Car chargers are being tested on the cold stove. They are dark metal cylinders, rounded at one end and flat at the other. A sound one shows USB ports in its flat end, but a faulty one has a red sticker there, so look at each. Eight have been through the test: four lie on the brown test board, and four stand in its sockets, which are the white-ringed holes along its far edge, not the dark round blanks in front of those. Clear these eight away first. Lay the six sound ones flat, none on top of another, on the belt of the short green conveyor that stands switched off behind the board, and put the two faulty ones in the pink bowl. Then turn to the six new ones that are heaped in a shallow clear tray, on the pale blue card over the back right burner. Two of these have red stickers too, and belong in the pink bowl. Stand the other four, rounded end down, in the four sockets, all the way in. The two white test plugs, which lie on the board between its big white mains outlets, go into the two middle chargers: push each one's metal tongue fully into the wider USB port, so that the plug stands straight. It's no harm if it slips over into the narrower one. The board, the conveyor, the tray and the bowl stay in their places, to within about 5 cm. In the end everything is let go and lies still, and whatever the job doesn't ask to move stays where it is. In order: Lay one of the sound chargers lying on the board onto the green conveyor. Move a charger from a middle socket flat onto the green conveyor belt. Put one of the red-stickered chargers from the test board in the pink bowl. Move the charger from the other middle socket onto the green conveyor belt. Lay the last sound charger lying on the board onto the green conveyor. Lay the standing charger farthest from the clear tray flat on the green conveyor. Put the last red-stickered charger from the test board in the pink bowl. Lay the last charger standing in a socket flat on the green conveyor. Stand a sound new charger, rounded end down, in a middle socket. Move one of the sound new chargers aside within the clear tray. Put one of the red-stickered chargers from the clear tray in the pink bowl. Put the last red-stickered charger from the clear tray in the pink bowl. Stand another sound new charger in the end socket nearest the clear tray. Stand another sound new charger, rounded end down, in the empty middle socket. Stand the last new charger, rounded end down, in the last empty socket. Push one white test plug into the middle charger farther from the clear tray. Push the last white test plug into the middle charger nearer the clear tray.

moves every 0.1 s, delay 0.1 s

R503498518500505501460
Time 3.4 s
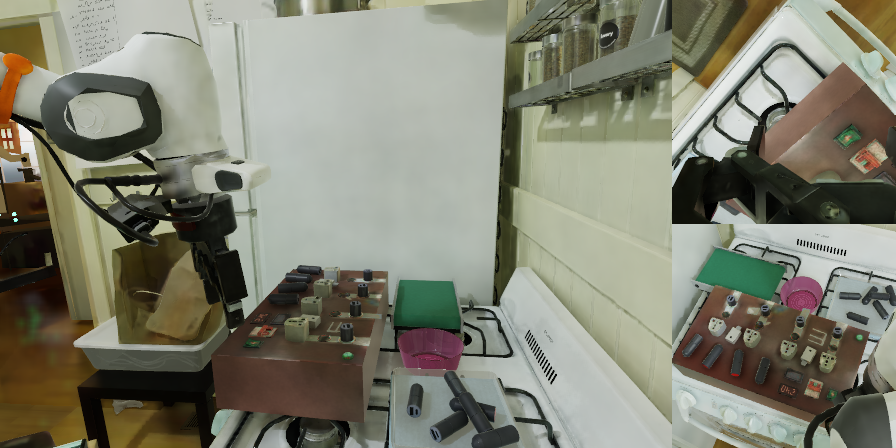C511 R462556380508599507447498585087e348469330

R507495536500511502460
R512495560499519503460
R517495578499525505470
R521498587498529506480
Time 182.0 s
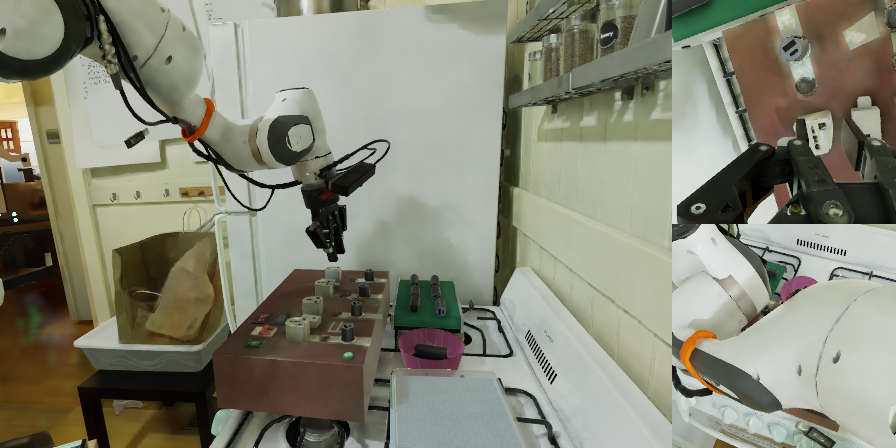C511 R499559464524596512455522413030e413465366

R469501485473497469500
R469502483472498471500
R471503484472499471500
R480502487481501480500
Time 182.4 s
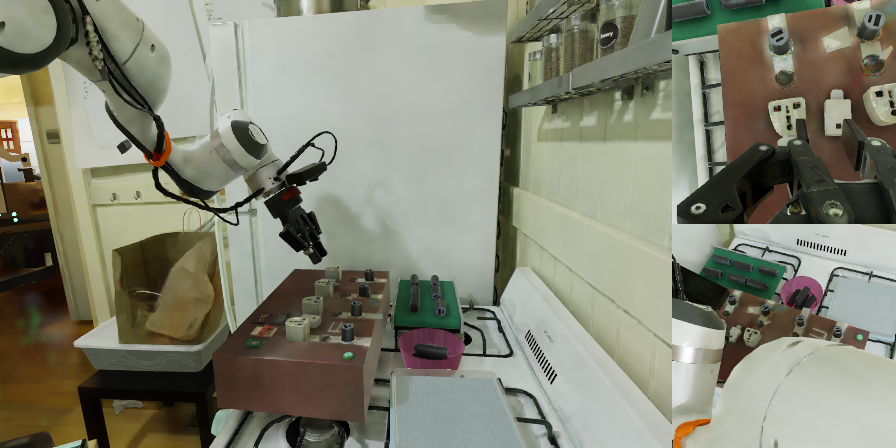C511 R490560462554584488468508406030e406463369

R489502491490503488500
R497503493497504495500
R502503493499505498500
R501504494500505499500
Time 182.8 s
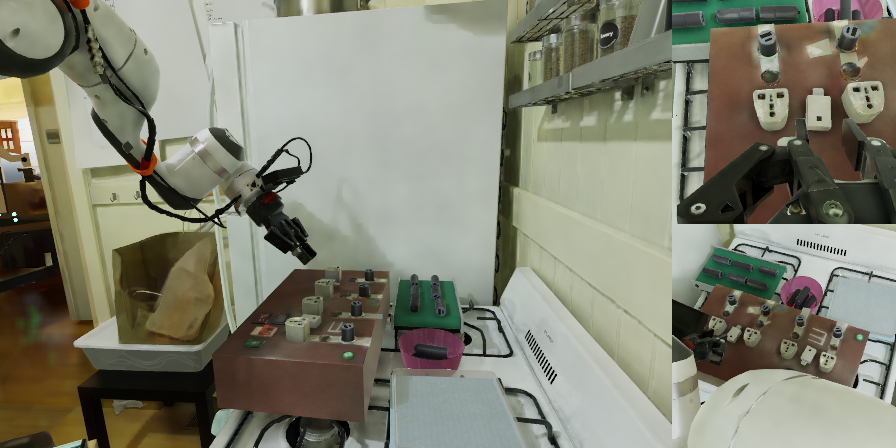C511 R486559461564574480470500404030e404463371

R500504495500504499500
R499504498500503499500
R499503499
R498502500
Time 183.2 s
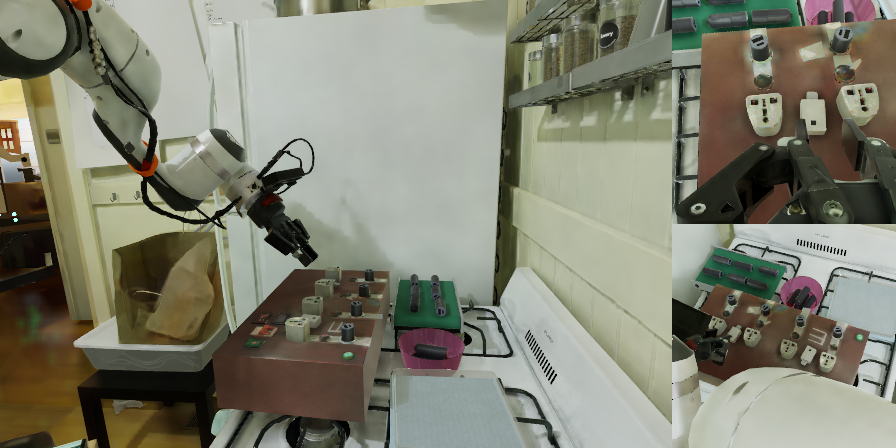C511 R486560459564573478467500405030e404463372

R499500501
hold
R500498501
R501498501
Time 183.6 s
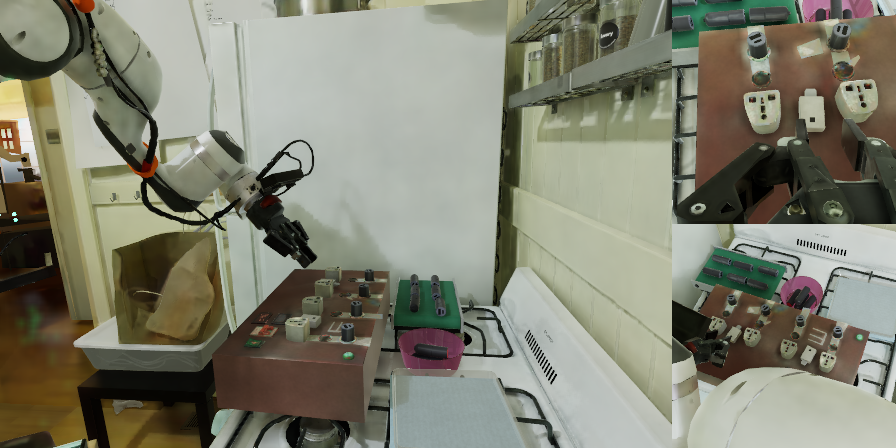C511 R486561459564573477467500406030e405464372

hold
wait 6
R506507498
R513514497
R516519496
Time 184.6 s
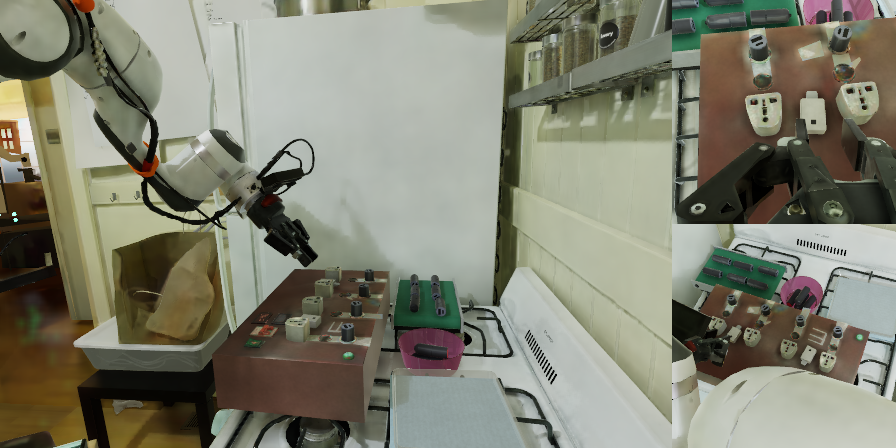C511 R487560459565573477467500406030e405464372

R516523496
R512523499
R507521502
R504518505503500501500
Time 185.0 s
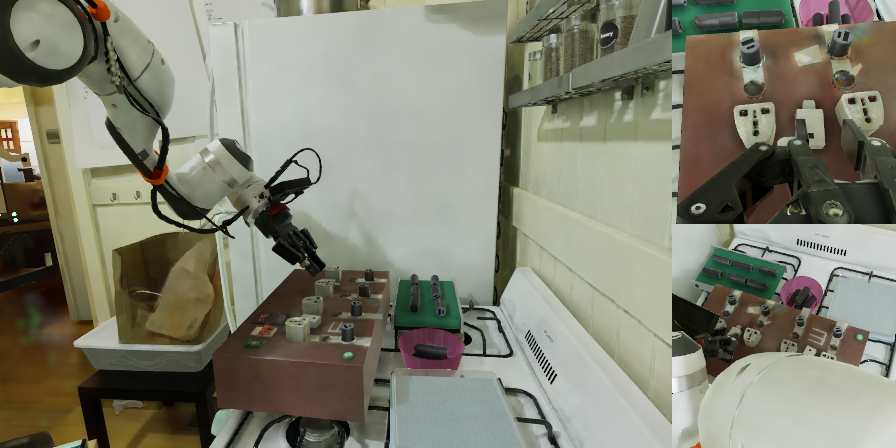C511 R491565457565572475466498406030e409465373

R502516506503499501500
R502514506503499501500
R501512506503499501500
R501510506504499500500
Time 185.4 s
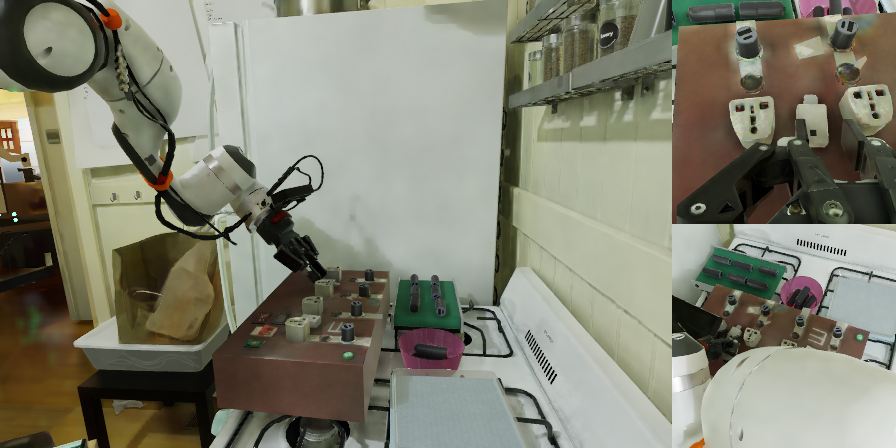C511 R491569457564572475466497406030e411466374

R501509505503499501500
R500509505503499501500
R500509505503499501500
R500509505503499501500
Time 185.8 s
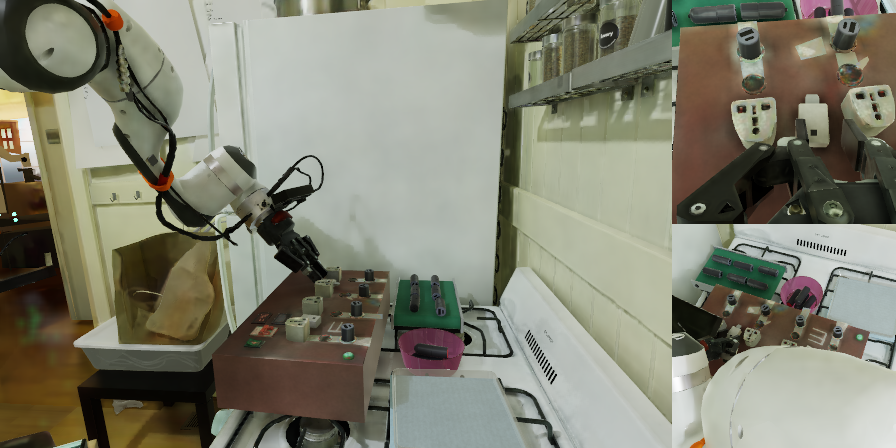C511 R491569457565572475466498406030e411466374

R500509505503499501500
R499509503
R498508501
R498507499
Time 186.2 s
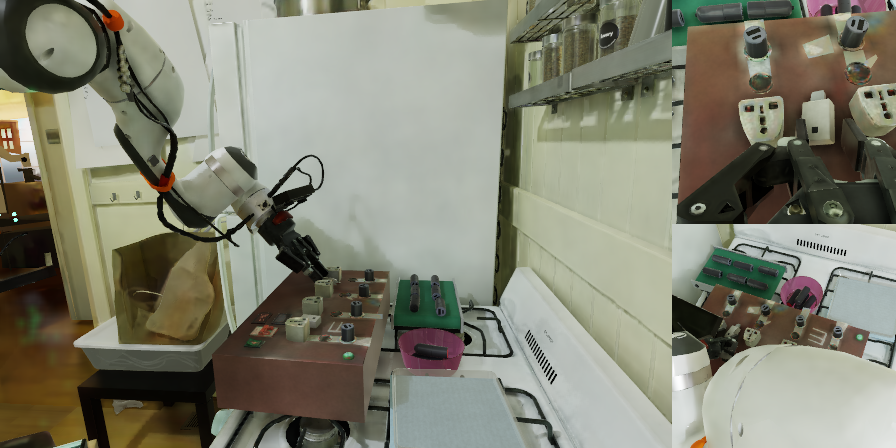C511 R492569458565573477467500406030e411466374

R498505498
R499500498
R499496499
R499496499
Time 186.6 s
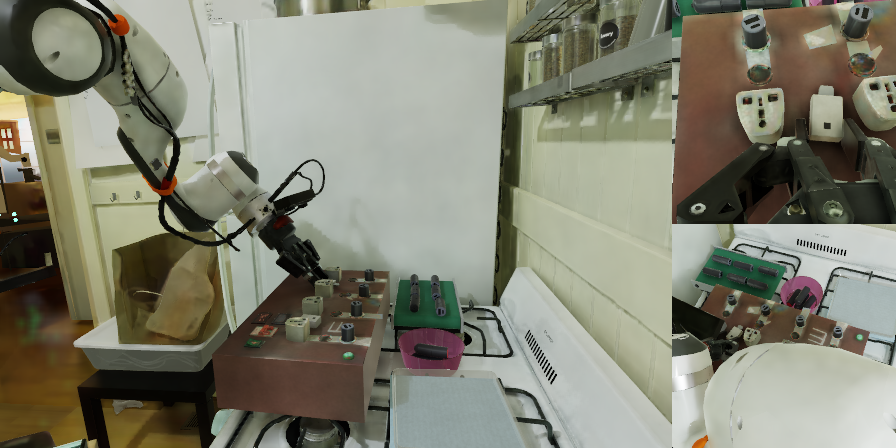C511 R491572458564573477467500406030e412467375

R499496499
R499496499
R499496499
R499496499
R499496499
R499496498
R499496498
R499497498
R499499498
hold
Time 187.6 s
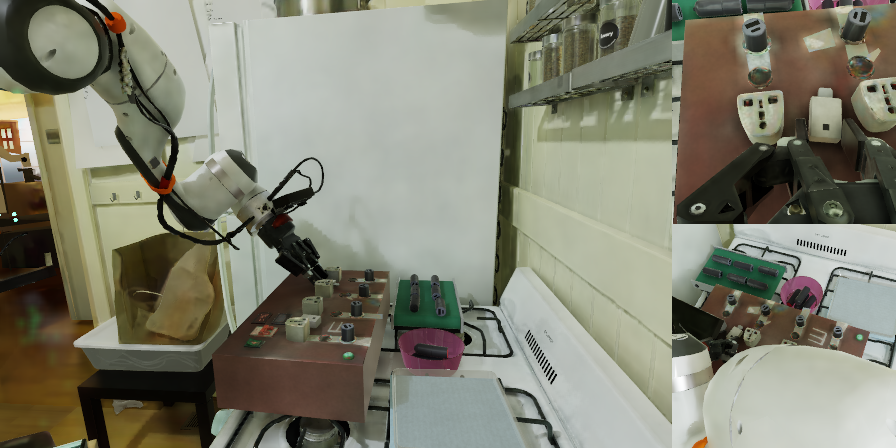C511 R491571458565573477467500406030e411467374

hold
hold
hold
hold
R500500500500501501470
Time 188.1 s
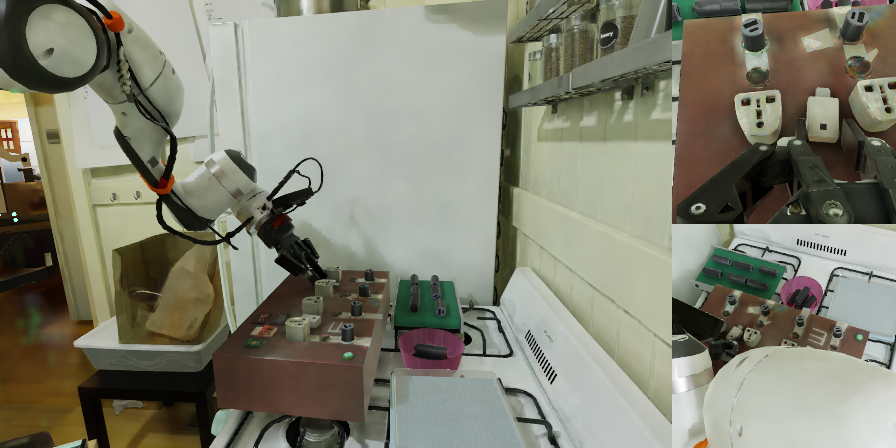C511 R491571458565573477467500406030e411466374

R500500500500501501470
R501500500500500501474
R501499501500500500477
R501483500502501500477
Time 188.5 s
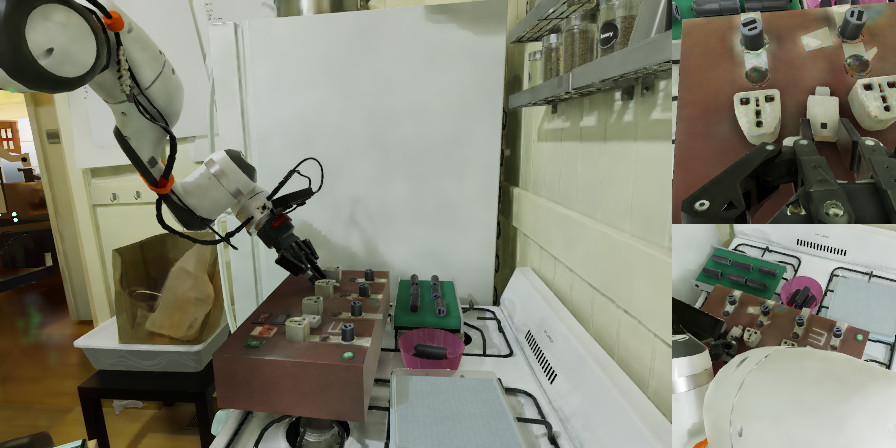C511 R491571458564573477467500406023e411466374

R500467499505503500477
R499458496517509499490
R499455493528515499490
R498461485535520499490
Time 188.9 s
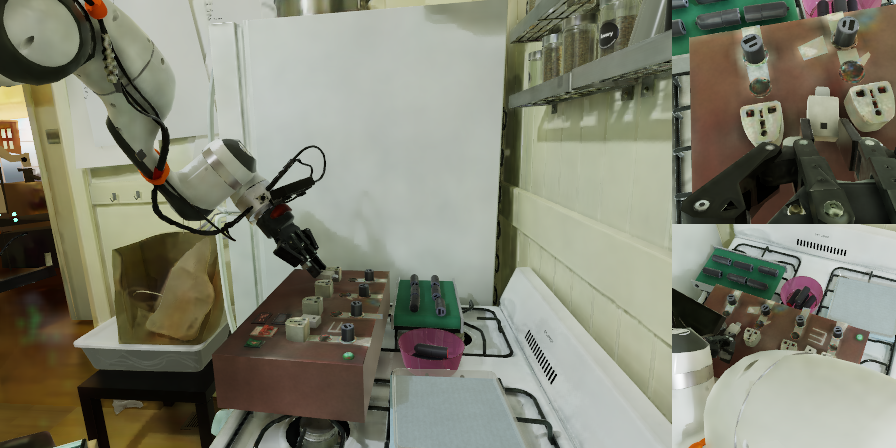C511 R491564459562576481461509408023e407464371

R496470477538523499490
R494478473539525501490
R492483472540526502490
R492487472540527505490
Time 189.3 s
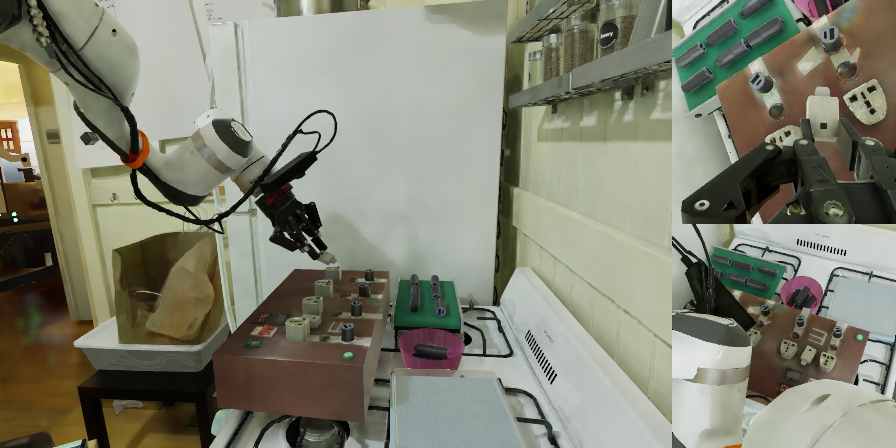C511 R491554456559581499442542430023e394459363

R493488472539527506490
R495490472538527509490
R496492474538527510490
R499494476537527513490
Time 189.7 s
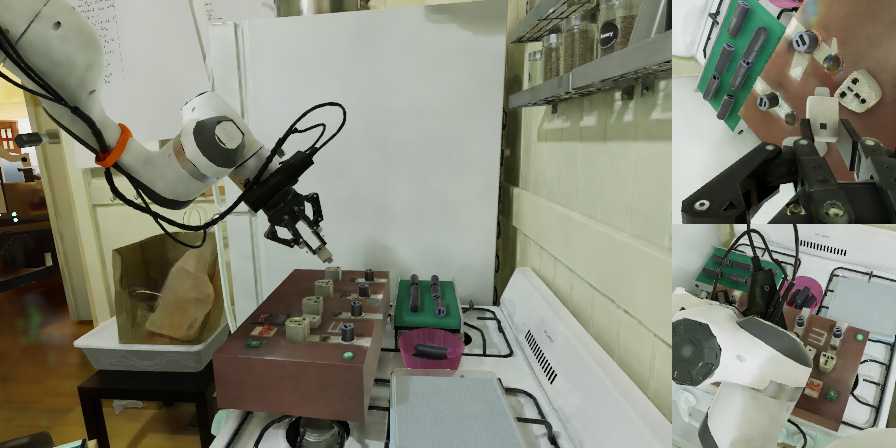C511 R491550449555581518424558472023e383458357

R499496478537526515490
R502499482536525517490
R504501485535524518490
R509505489534522520490
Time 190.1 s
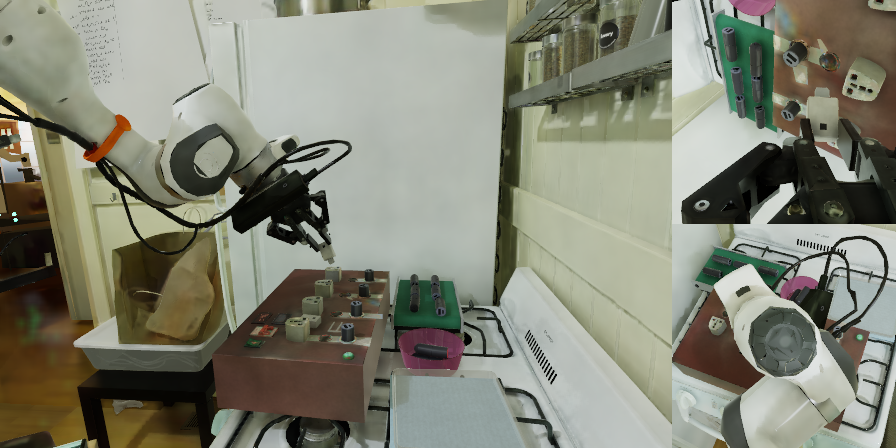C511 R494546442552577536415548520023e380458350

R512507493533520521490
R517510499528515520490
R516513505519509515490
R521512510517507513490
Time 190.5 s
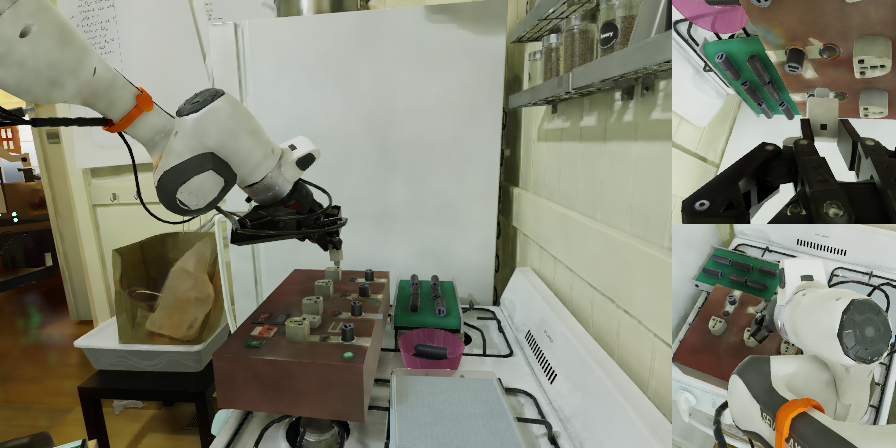C511 R499547436547571552417516554023e388458342

R520508515512504509490
R528515519507501505490
R525513520
R534521523498496497490
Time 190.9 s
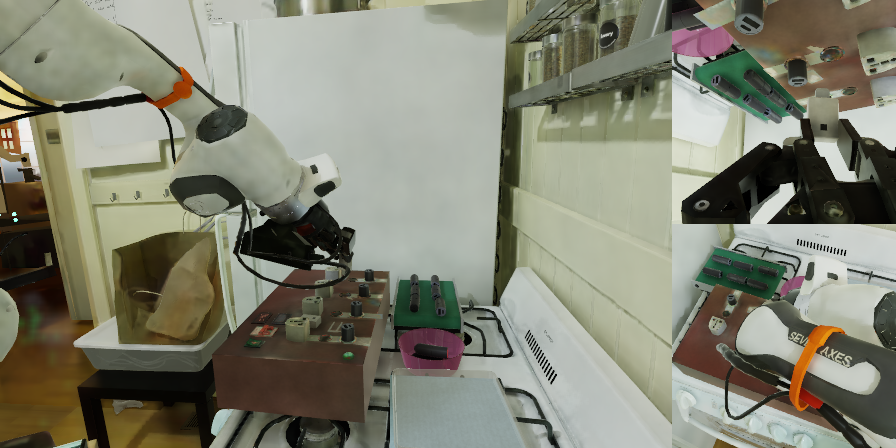C511 R504552435543568559422496562023e398459340

R528513523496495495490
R522504523496494494490
R517493522496494494490
R511490521497493494490
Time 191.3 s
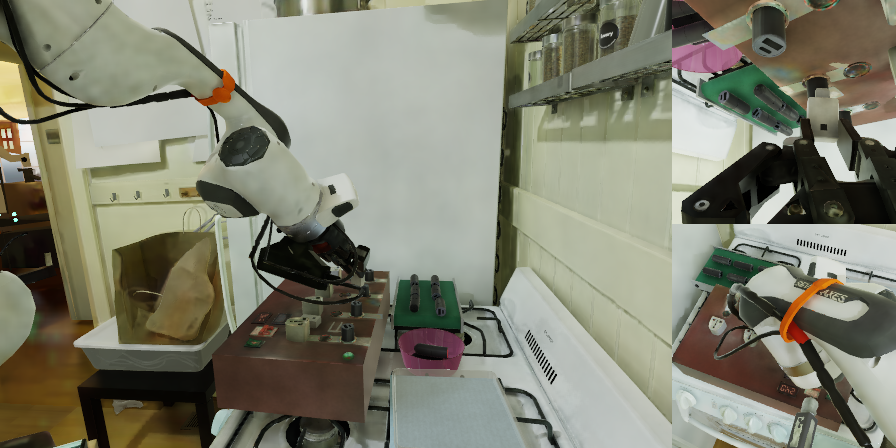C511 R510558436544569558423495564023e403459347

R507490519498493495490
R505491517498493496490
R504491517499493496490
R504492514499495497490
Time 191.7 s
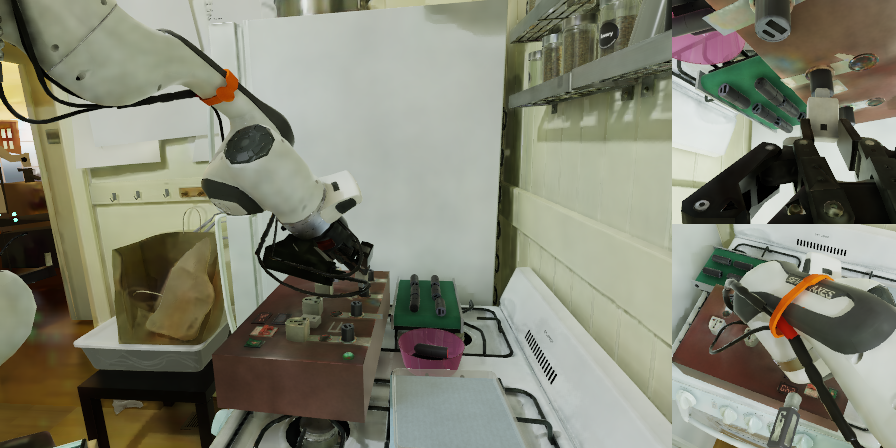C511 R511557438544569558422497562023e403459351

R503495509498497497490
R501499505
hold
hold
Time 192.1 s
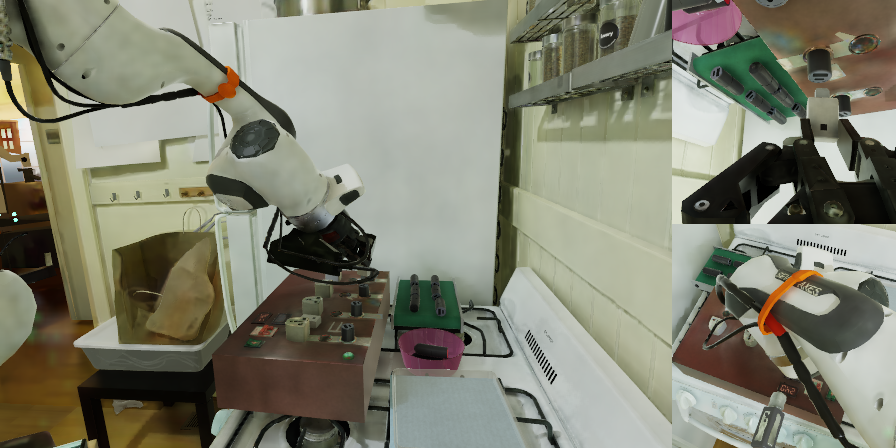C511 R512555441544568559420500560023e402459354

hold
hold
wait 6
R499500498500500499490
R498500497499500497490
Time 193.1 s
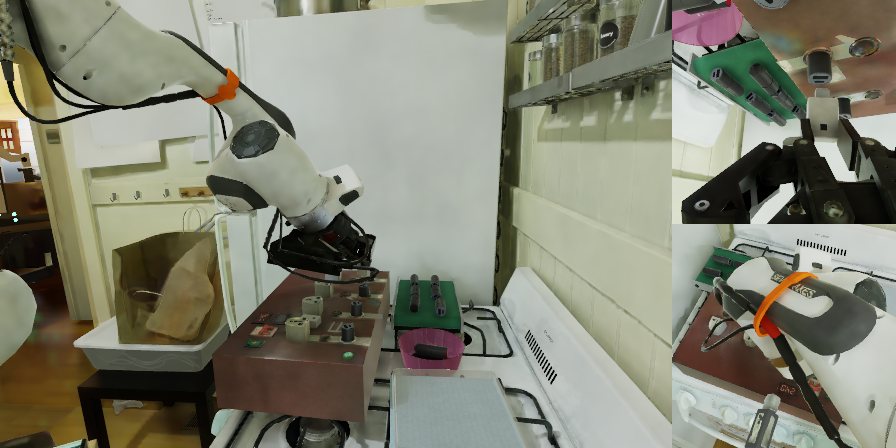C511 R512556441544569558420501560023e402459355

R498501497499500497490
R499502498498500497490
R499502498
R499503499
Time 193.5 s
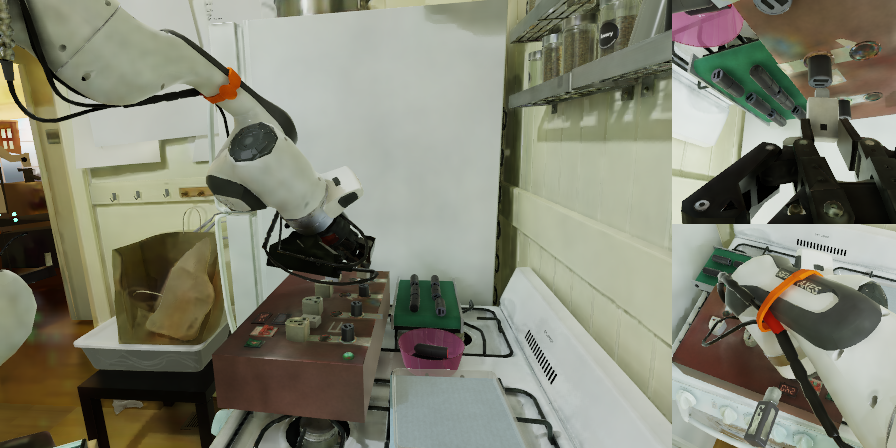C511 R512556441544568558419501559023e402459355

R499504499
R500504499
R501504499
R501505499
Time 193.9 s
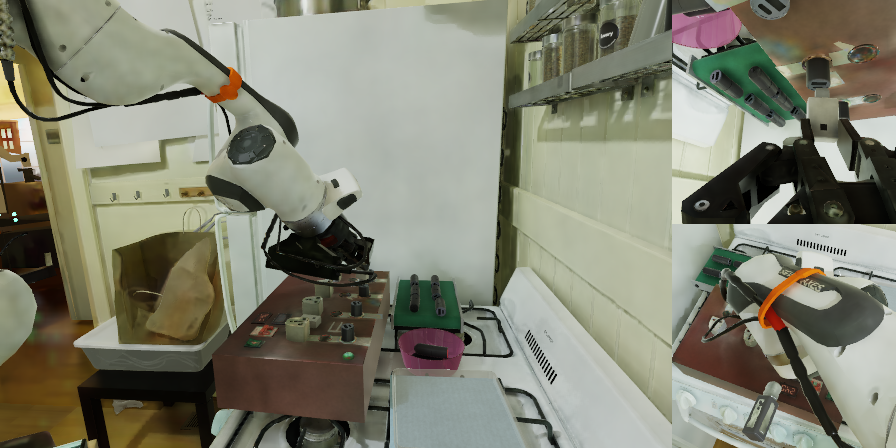C511 R511557441544568559419501559023e402459355

R501506500
R502507500
R503506500498500498490
R503505500497500498490
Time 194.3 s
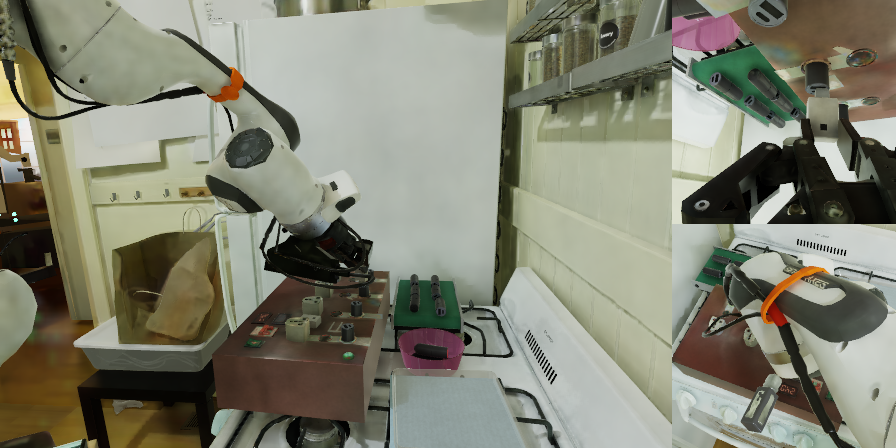C511 R511558440545567559420501559023e402459355

R503505500497500499490
R502505501497500499490
R502505501497500499490
R502505501497500499490
R502505501497500499490
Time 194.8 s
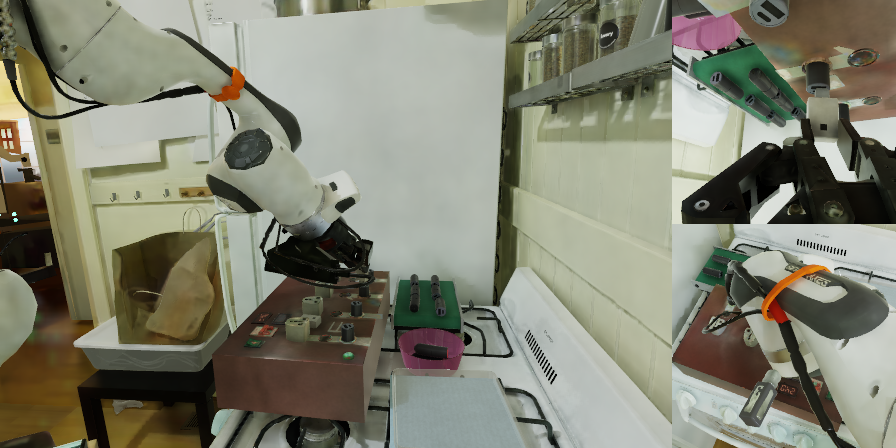C511 R511558440545567559420502559023e402459356

R502505500
R501503500
hold
R501497502
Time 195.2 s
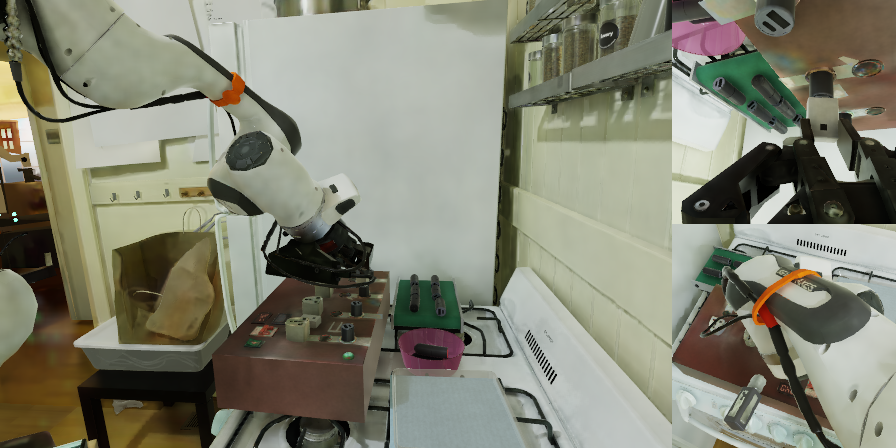C511 R512560440545569557419505559023e401460359

R501496502
R501496501
R500497501
hold
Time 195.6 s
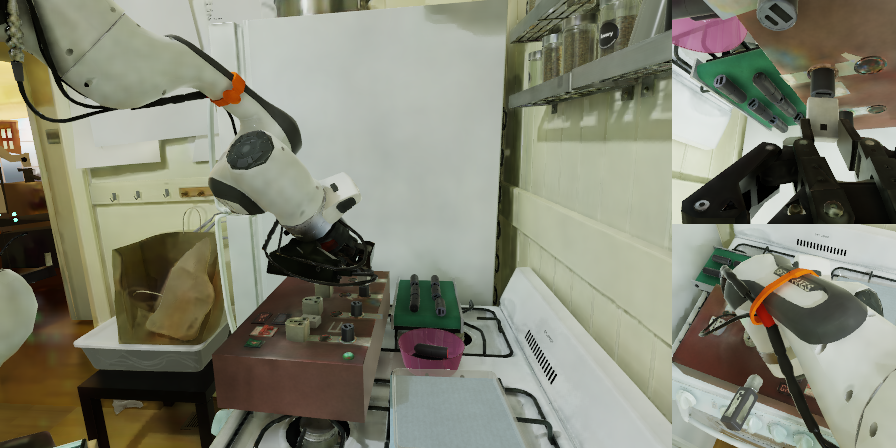C511 R512559440546569557419505559023e401460359

hold
hold
hold
hold
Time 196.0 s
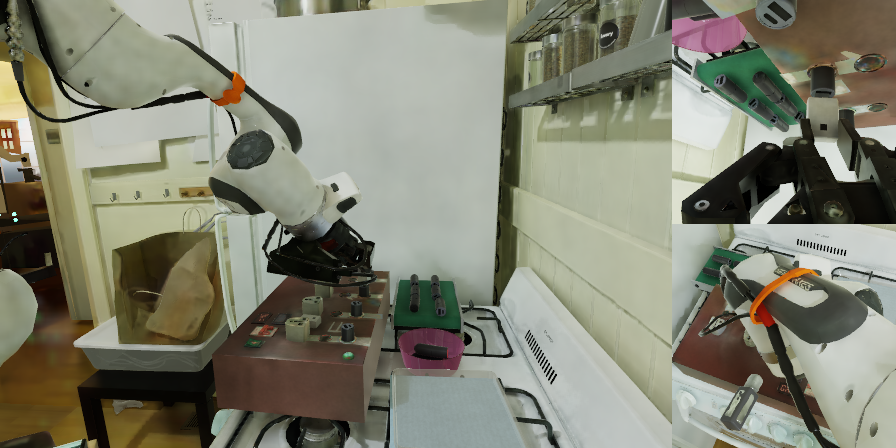C511 R512559441546568557420504560023e401460359

R498503500
R498506499
R498506499
R500505498
R500505499
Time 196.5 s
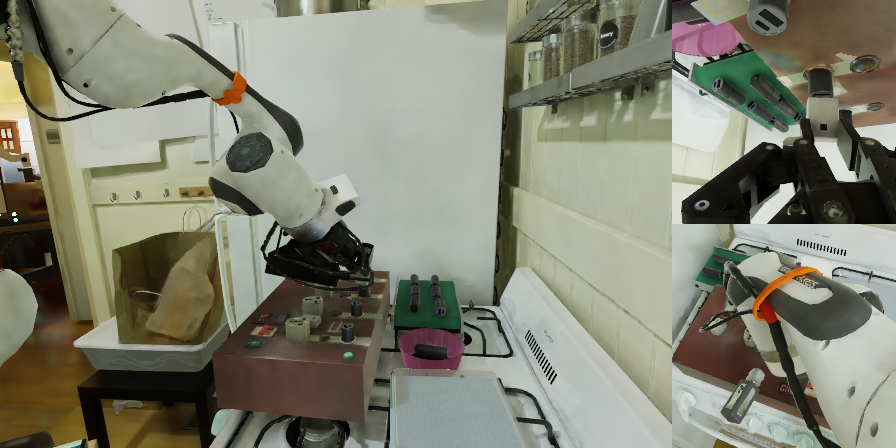C511 R512560441545568558421502561023e401460359

R500504499498498498490
R500504499498498498490
R500504499498498498490
R501504499
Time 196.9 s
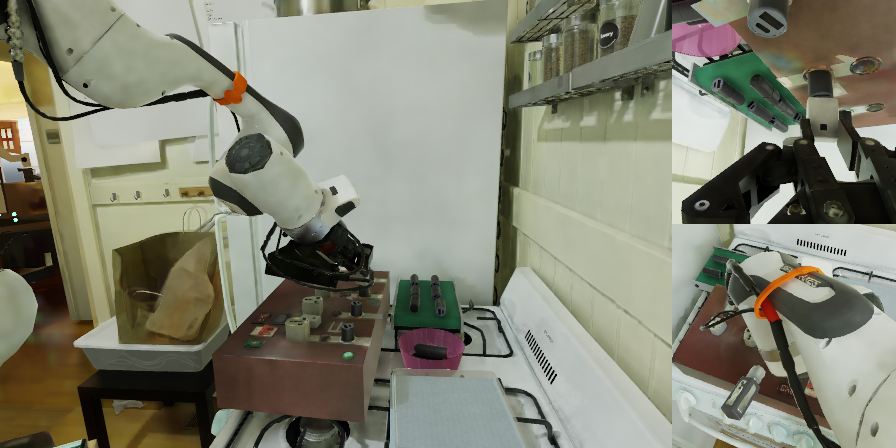C511 R511560441546568558420502560023e401460359

R501503499
R501502500
R501502499
R501502499
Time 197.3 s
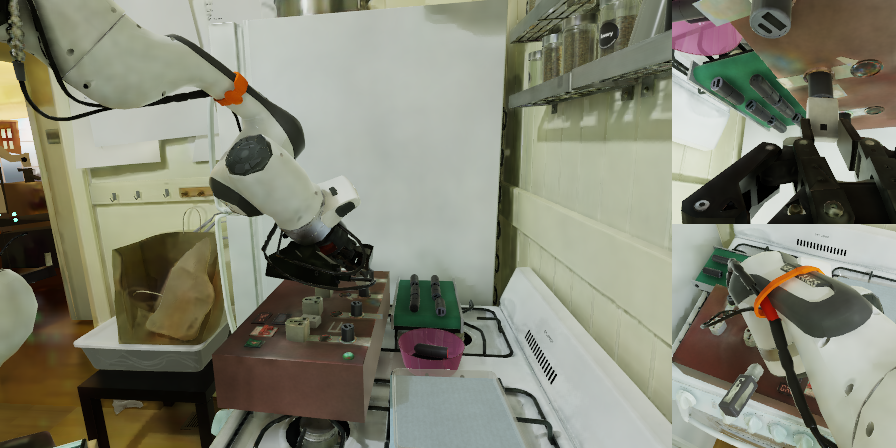C511 R512560441546568558419504559023e401460360

R501502499
R500502499
R500502499
R499502499
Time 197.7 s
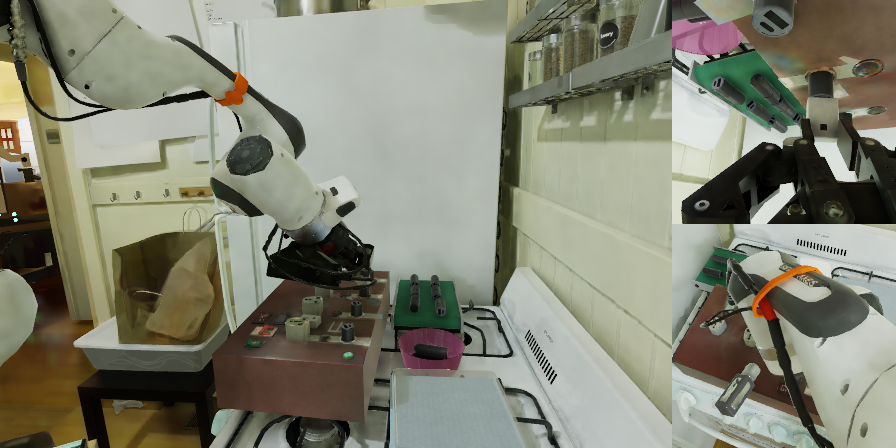C511 R512560441546568558420504559023e400460361

R499502499
R499502499
R499502499
R499501499500500500514
R499501499500500500514
R499501499500500500514
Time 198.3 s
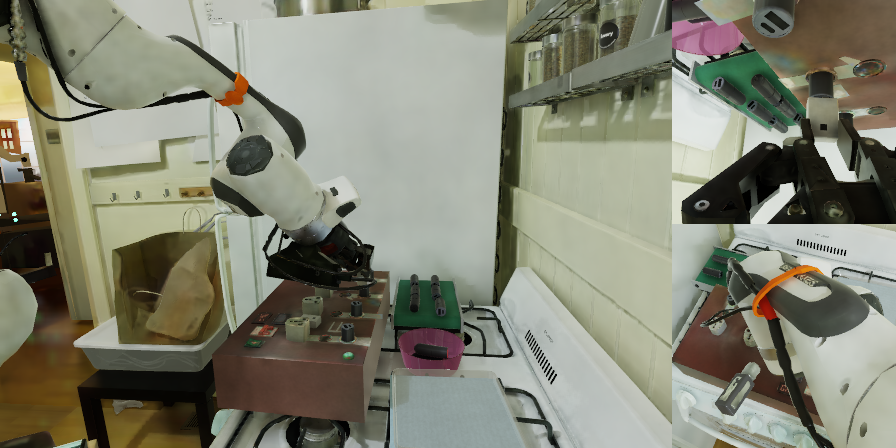C511 R512561441546568557420504559027e400460361

R499499500500500500507
R497485494
R495474488
R494472487
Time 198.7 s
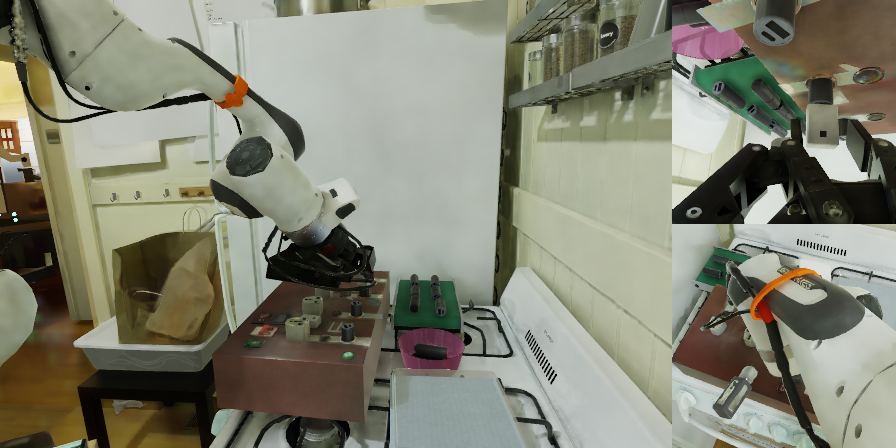C511 R512561440546569556419506559037e400460360

R482475469504501503500
R473480452506502505500
R475483455505502504500
R478480466507505510500
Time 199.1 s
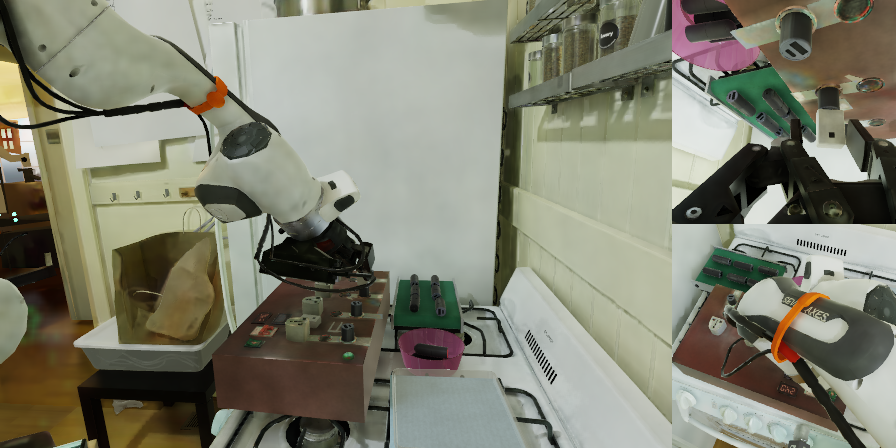C511 R509559431543572554420504559037e400459348

R481481483506506513500
R483486488505510524500
R485492487502514533493
R488494485500518539493
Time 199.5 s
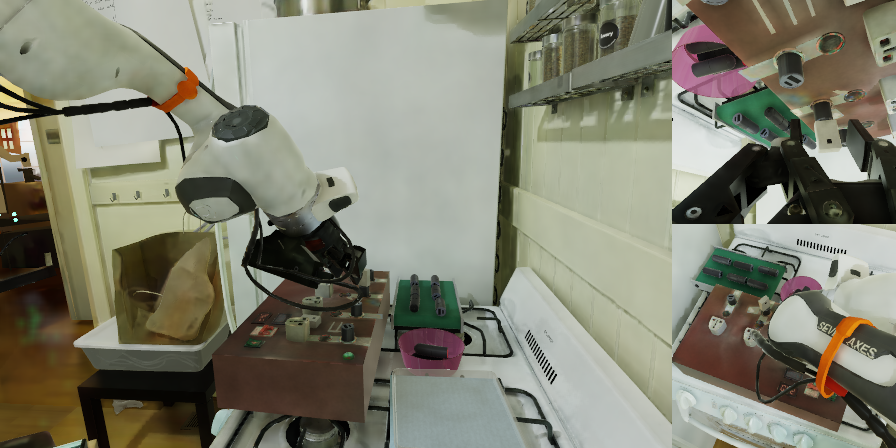C511 R504557424534577555424488564037e394458340

R493492484497521541494
R497492486494522541500
R500495488491523541500
R503498489488523541500
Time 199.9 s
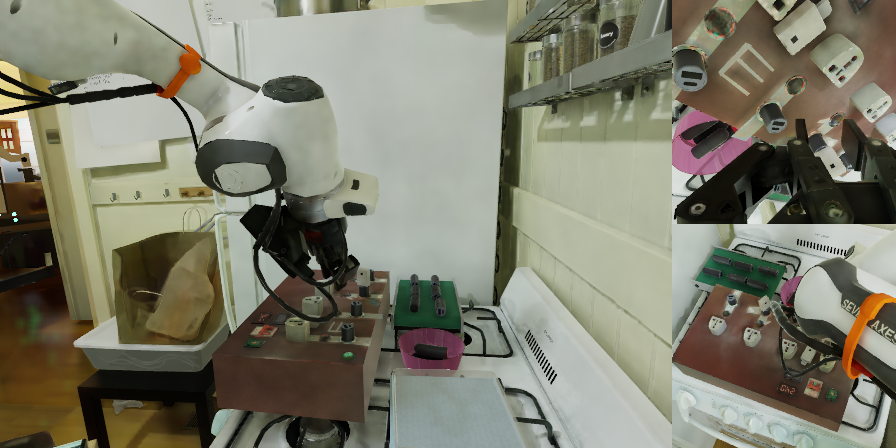C511 R498557419507585551447460575030e392458342

R505500489484523540500
R507502488481523540500
R508502486478523539500
R508503485476523538500
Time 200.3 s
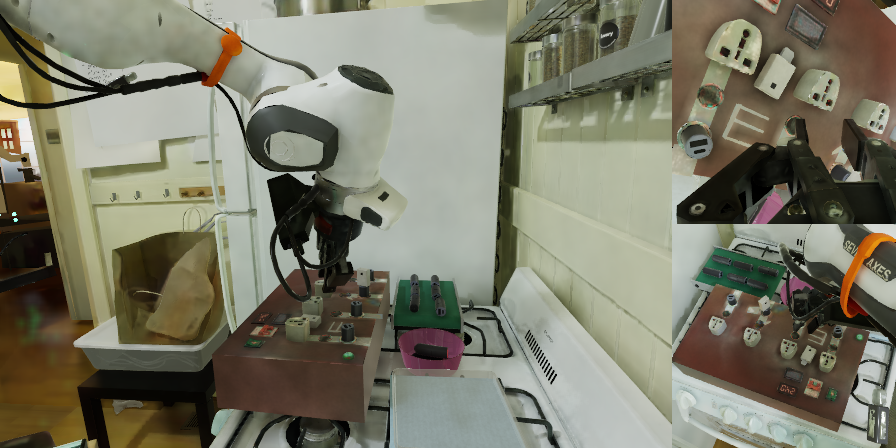C511 R495557416479587544483452586030e401459351

R509503484473522537500
R508503485472521537500
R509505487470520536500
R510508490469519535500
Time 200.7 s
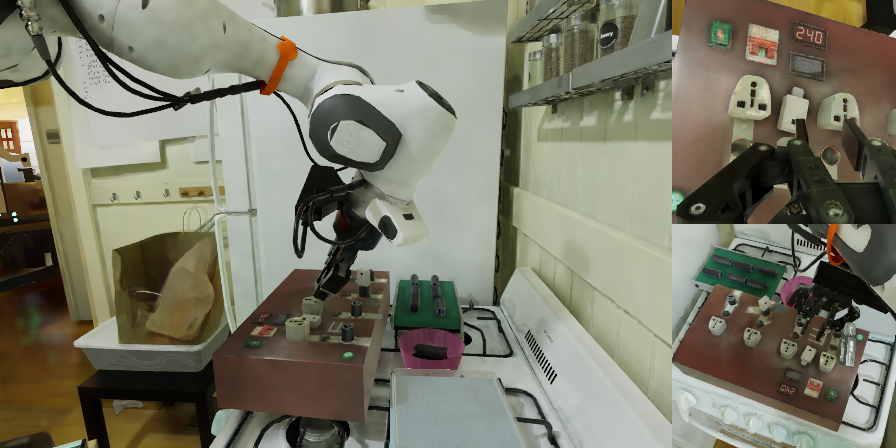C511 R492558411451581533516471594030e415465362

R512506495476514523500
R513503499483509513500
R512498501489506505500
R509491502493504501500
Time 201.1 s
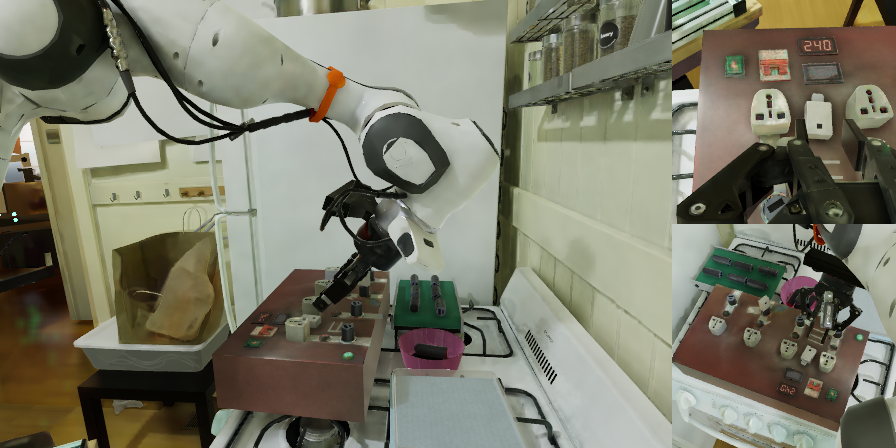C511 R493563409435572525530495595030e427473371

R507488501495504500500
R506488501495504499500
R505492500496504499500
R502496500497502499500
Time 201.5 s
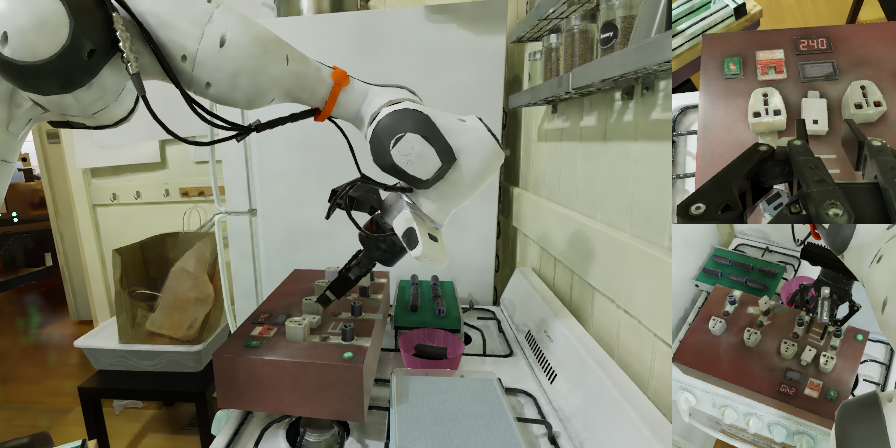C511 R495561409435572524533498594030e429474372

hold
R498501500
R497501500
R498501499
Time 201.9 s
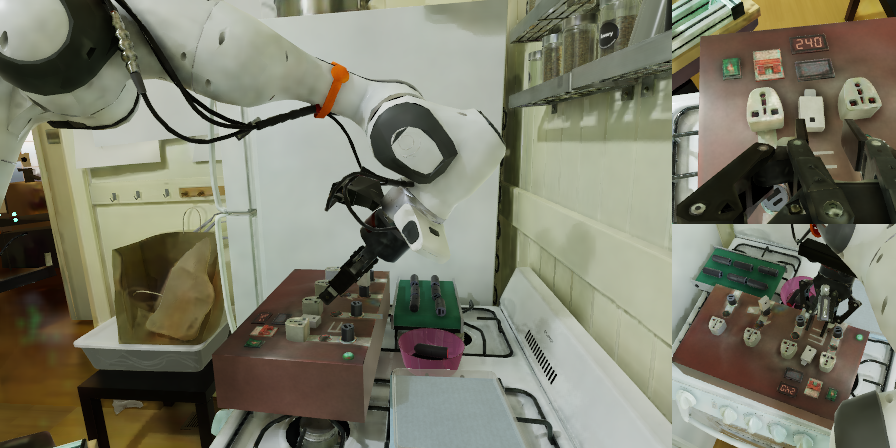C511 R495560409436573524534500594030e429474372

R498501498
R499501498
R499501498
R499501498
R499501498
R499501498
R492508501
R486515504
